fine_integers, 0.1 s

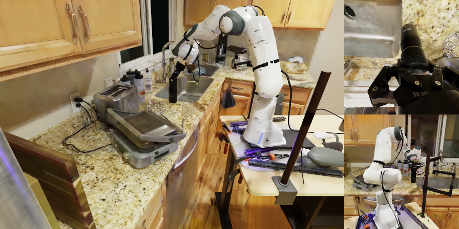R 481 -500 174, 45 -14 -88, 30 95 1, 66. Camera 455 896 639, 2 -88 -48, -100 -2 0
48148,-50003,17433,4112,26249,-953,6559

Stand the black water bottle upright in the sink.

48301,-49954,17758,4050,26260,-968,2588
